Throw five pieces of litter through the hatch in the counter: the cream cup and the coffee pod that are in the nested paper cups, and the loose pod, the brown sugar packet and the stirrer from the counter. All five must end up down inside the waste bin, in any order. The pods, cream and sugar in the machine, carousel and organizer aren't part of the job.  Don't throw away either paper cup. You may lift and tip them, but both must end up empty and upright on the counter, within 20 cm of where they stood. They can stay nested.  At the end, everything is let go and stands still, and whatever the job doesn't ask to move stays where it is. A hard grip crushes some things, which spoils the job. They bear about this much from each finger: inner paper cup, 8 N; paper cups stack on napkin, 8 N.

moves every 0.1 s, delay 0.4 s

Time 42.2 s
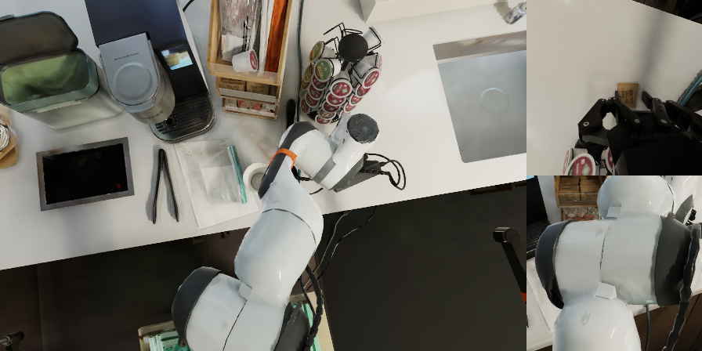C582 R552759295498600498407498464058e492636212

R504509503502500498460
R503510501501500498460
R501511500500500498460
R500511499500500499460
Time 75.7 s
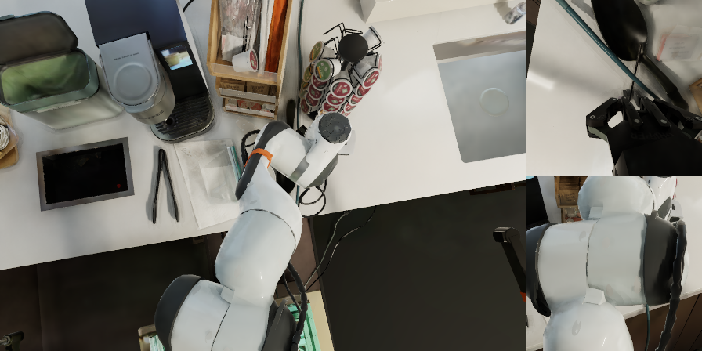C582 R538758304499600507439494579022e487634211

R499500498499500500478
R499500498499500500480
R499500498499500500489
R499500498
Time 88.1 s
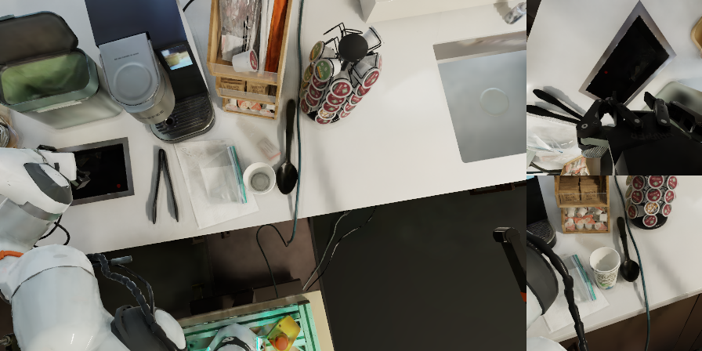C582 R372735289497598517428486568071e448628195

R506500488498503501500
R503502492498503501500
R501501494498503501500
R500499495499503501500
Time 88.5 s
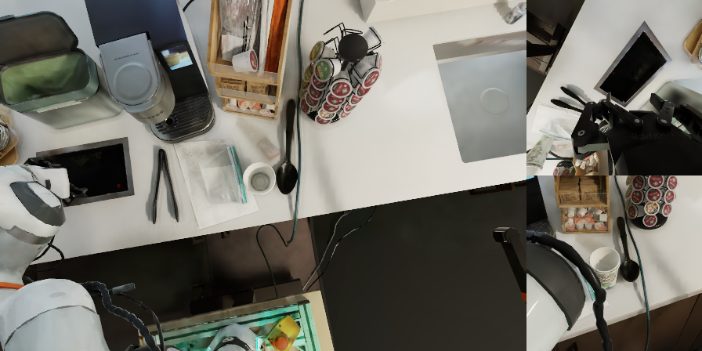C582 R376724280497598518428486567087e455621185

R500498496499503501500
R500498496
R501498497
R501499498
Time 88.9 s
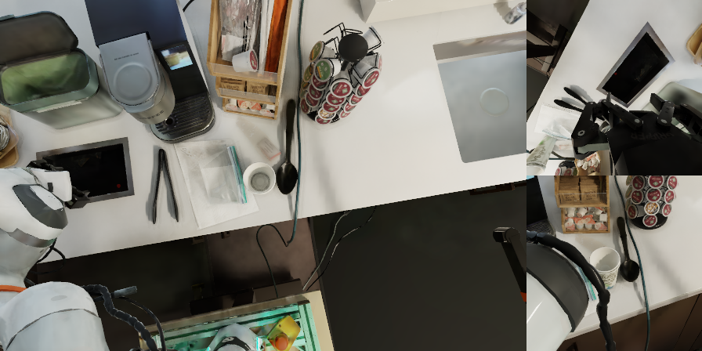C582 R377725278498598517428486568087e455620184

hold
hold
hold
hold
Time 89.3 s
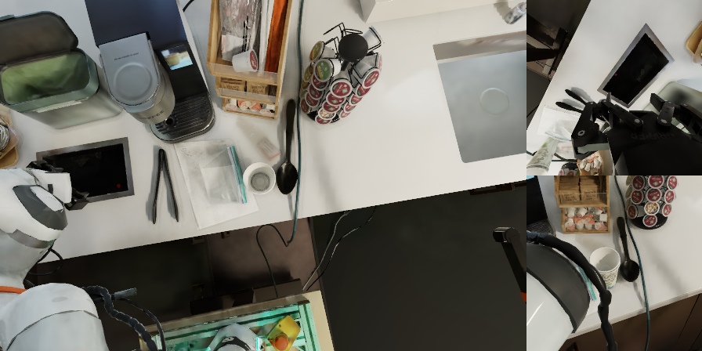C582 R377724277497599517430486570087e456620184

hold
hold
hold
hold
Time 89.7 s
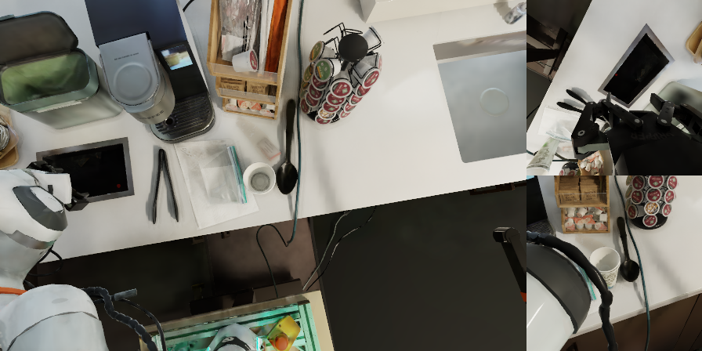C582 R377724277497599516430486570087e456620183

hold
hold
hold
hold
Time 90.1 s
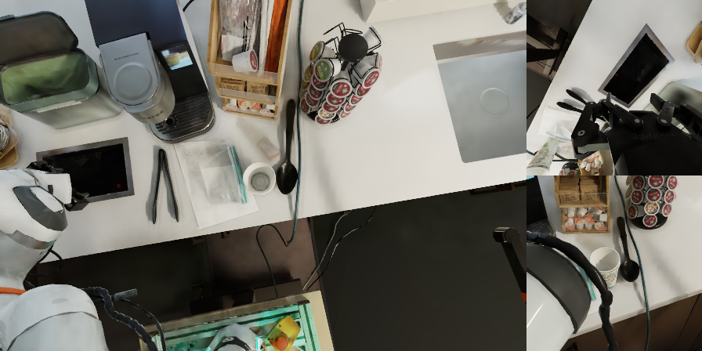C582 R377724277497599516430486570087e456620183

hold
hold
hold
hold
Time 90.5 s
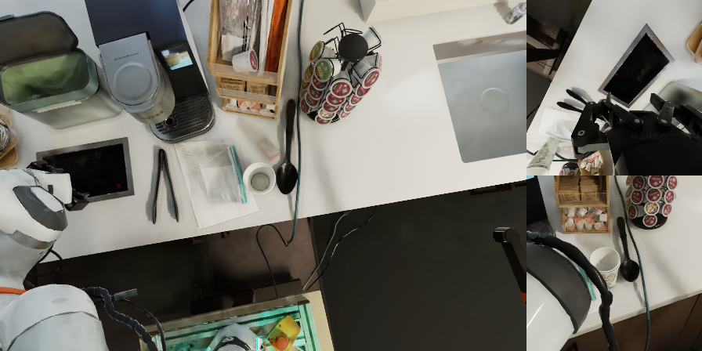C582 R377724277497599516430486570087e456620183

done
